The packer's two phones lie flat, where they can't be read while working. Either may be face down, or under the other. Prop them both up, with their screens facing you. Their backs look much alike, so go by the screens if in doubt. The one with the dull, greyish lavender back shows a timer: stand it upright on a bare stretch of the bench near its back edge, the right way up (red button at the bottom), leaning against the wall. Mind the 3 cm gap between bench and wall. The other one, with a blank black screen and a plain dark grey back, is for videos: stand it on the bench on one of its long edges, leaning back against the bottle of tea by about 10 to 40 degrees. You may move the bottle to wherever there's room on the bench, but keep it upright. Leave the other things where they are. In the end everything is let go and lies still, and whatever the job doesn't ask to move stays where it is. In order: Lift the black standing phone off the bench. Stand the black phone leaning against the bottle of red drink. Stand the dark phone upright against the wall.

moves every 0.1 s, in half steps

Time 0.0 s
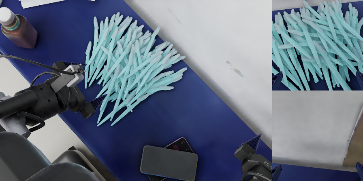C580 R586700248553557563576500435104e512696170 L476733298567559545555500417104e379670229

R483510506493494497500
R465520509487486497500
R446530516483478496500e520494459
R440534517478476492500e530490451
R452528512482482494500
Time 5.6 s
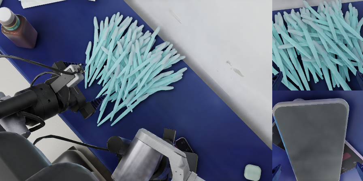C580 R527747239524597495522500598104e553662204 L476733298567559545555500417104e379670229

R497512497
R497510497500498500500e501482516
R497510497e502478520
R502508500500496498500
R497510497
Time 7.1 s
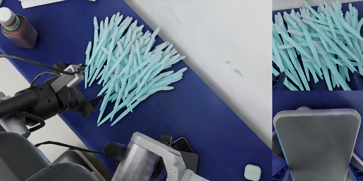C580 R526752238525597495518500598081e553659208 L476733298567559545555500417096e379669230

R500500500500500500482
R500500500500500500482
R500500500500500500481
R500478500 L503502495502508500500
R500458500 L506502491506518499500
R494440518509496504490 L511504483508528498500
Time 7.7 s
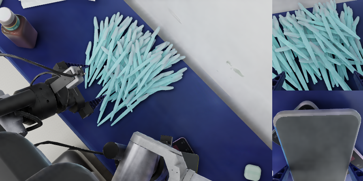C580 R525746238524597496518500598081e554656208 L477733297572557540548502412096e375668236

R486436530518492506490 L514506479510534498500
R482450539522486508490e520458500 L514506479512538498500
R479468543524484509490e518468496 L513508477512538498500
R481478543526484509490 L513508477512538498500
R478482540526484509490 L513508477510538498500
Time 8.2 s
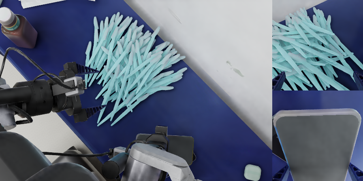C580 R521736249516597519507479598081e559649206 L480734291583552519516511402096e368662260

R477486538524484509490 L514508479510538498500
R477490536524484509490 L514506479512538498500
R477490536524484509490 L511506477512538498500
R476492534522484510490 L510504478510536498500
R475492536522484510490 L506502480512536498500
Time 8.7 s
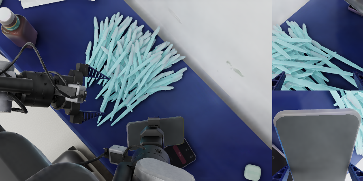C580 R515733260504590543496457590081e562649199 L483735285587549495483521404096e372655285

R475492536522484510490 L506498480512538498500
R470490533521482512490 L502494481512538499500
R470490531519482514490 L499490484512538499500
R467490529519480514490e507512466 L495486485513538501500
R467492527517480515490e505512468 L493484487515536501500
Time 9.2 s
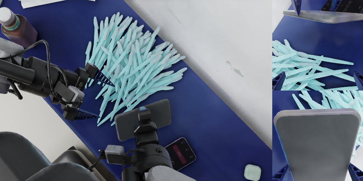C580 R508731268487581557487441580081e564651192 L483733281582550473455530416096e382646304

R463488526514480517490 L489478486514536499500
R461486527512480518490 L485474485513536501500
R458486521508478519490 L481468490513536501500
R456486515504478518490 L479462490515538501500
R457488509502478518490 L472458492515536503500
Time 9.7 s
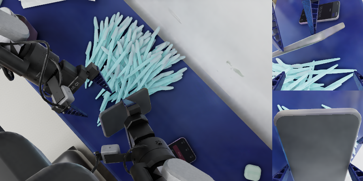C580 R495728274459571558483432571081e565648192 L478725278568556453428539443096e391629313

R452488504498476519490 L470452492515536503500
R451490498494476518490 L464446495517536503500
R453488498493476516490 L461442498517534503500
R475494497498486509490 L477464497509520502500
R475494499498486509490e489472533 L477464497509520502500
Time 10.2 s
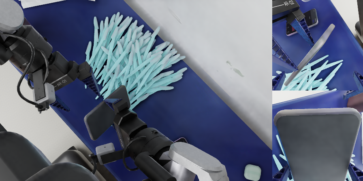C580 R483725273440566545481433571081e563639202 L469713277552565444414542469096e392613312

R458492493491480514490 L464450495515530503500
R473492498495486507490 L480464500510520500500
R477496497495486507490 L479466496510520500500
R460494492491480516490 L464456493515530503500
R452490494491476516490 L475470481515530503500
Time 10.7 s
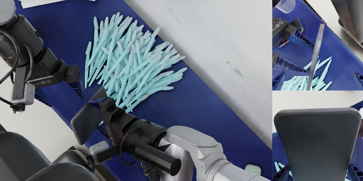C580 R472723271425559530477435573081e557630215 L461703276536573441409541496096e390603307

R458494495493476514490 L489496468511526502500
R475494497496486509490 L502516463504514501500
R497498503 L512526469
L511524475
Re506510491 L508518482
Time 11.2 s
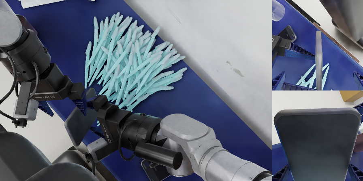C580 R469723270420556521474436573081e553631220 L462707269530575441409540505096e392607310

Re508512490 L507516486
R497496503 L508512488
L506510489
L504508491
L502508491
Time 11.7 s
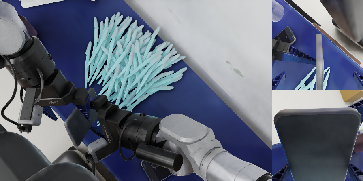C580 R468722271420556522475436572081e554632219 L463710266530575441409541505096e393611312

L502508491
L502508491
Re508512490 L503506493
Re508512490 L501502496
hold
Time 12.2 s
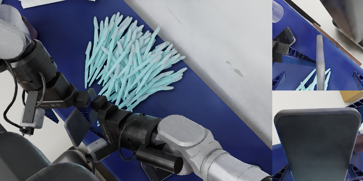C580 R468722270420556522475436572081e555633218 L464712265530575441409541505096e393613313

hold
hold
hold
hold
hold
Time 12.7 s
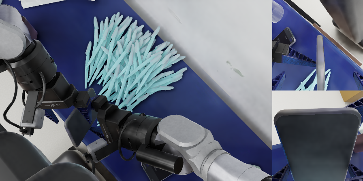C580 R468722270420556522475436572081e555633217 L464712265530575441409541505096e393613313

hold
hold
L498502500500500500460
L496502501500500500460
L498502500500500500460
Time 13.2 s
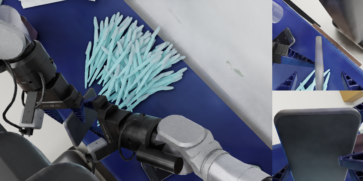C580 R468722270420556522475436572081e555633217 L463712265530575441409541505057e393613313

L498500502502500500460
L500500502502500500460
L500500500500500500465
L500500500500500500481
L500500500500500500492
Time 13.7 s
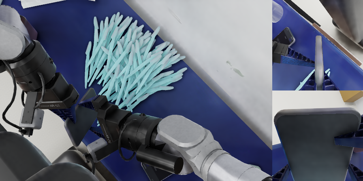C580 R468722270420556522475436572081e555633217 L463712265530575441409541505009e393613313

L500500500500500500492
R500500500500500500522 L500500500500500500491
R500500500500500500522
R500500500500500500517
hold
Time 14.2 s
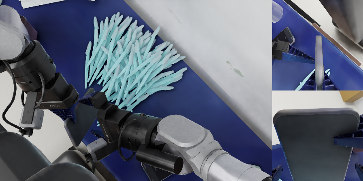C580 R468722271420556522475436572101e556633217 L463712265530575441409541505009e393613313

hold
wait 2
R519488494
R537476490
R554482484505506495500 L490504508501494506491
R561490477510510490500 L481508518504490511491
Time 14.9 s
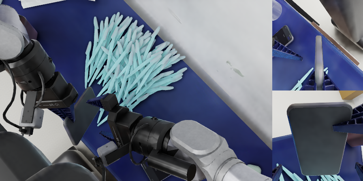C580 R477718269422557526475434571102e560630211 L462713266530577443408538503009e392612312

R546514476511516485500 L469510527506482519491
R528534480515518483500 L460512533507478525491
R514542479515518483500 L457514536508476527491
R511544483515520485500 L458514535507478525491
R508544482515520483500 L459514537509478525491
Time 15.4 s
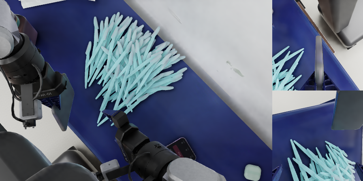C580 R485728264439564547475429565102e566639197 L452716276522586454403517485009e391606309

R512546481512520481500e499568455 L461514539511476524491
R520546477508516480500 L463512537511478522491
R530548475503516477500 L461512537511478522491
R541544471495514475500 L461514539511476524491
R542538467488510474500e496516491 L461514539511476524491
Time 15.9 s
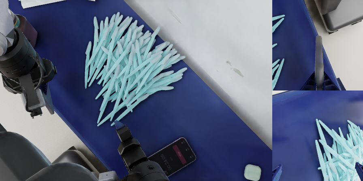C580 R493740258462574556469433567102e565649192 L441720286511594467407498463009e391603308

R547530472484504473500e500500498 L463514539513476524491
R547522472481504477500 L463514539513476524491
R551512481481502477500 L467514538513478522491
R550512475477500478500 L466514540513478522491
R550508477475498481500e500472520 L465514538513476522491
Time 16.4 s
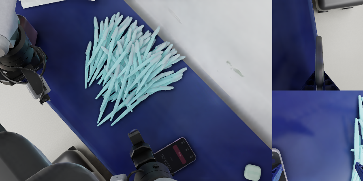C580 R506745251480590540459456580102e565643197 L432724296496598480420484442009e392606310

R551508479475498481500e501480512 L466516540515476521491
R552506485476502483500 L466518542515478521491
R552504485475498481500 L466520542513476524491
R555506482475498481500e494488520 L468524544513476524491
R551506481478498482500e497506505 L474526542512478520491
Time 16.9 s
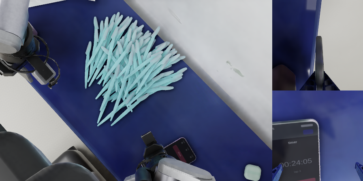C580 R519747244495599517452483586102e564638203 L422729307478597489439478424009e393615313

R529504492488502490500 L485516528509486512491
R520502498492500491500 L498520521503494505491
R518502496490500492500 L508526519502496502491
R518502496492500493500e499514496 L508524517503496503491
R516502497495500495500e502518489 L504518511
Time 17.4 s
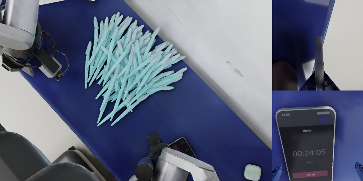C580 R524748242502600508451494587102e563639204 L422735311474596491444477420009e394624316

R511502496495502497500 L504516511
R510500500495500497500 L502512510502498502491
R508500500 L500510508
R509500502497500497500 L499510506
R508500500 L499510506
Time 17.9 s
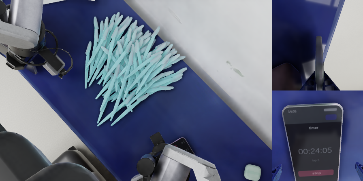C580 R526748241504600504452498588102e563639204 L423738313474596491445478419009e395628316

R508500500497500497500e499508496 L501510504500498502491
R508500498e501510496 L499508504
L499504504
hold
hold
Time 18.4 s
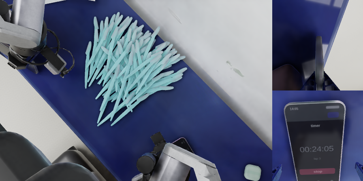C580 R527748241505600503452500588102e563640204 L423739314473596491446478419009e396629316

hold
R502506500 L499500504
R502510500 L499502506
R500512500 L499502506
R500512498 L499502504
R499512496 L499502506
